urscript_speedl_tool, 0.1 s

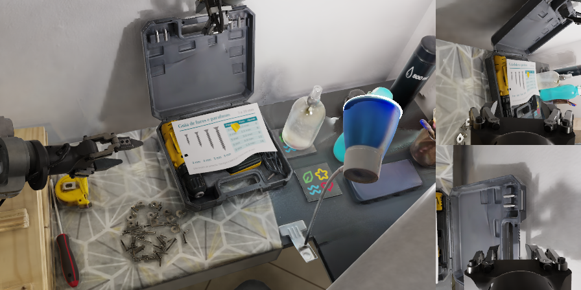R 39 655 770, -20 86 47, -33 -51 80, 46. L -84 750 497, 75 47 47, 53 -85 -1, 78. Camera 901, 9 81 57, 99 -11 0

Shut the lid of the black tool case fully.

speedl(in_tool([0.000, 0.000, 0.000, 0.00, 0.00, 0.00]), a=5) # right
rq_move(125) # right
speedl(in_tool([0.002, -0.004, -0.038, -0.01, 0.01, -0.02]), a=5) # left
rq_move(0) # left
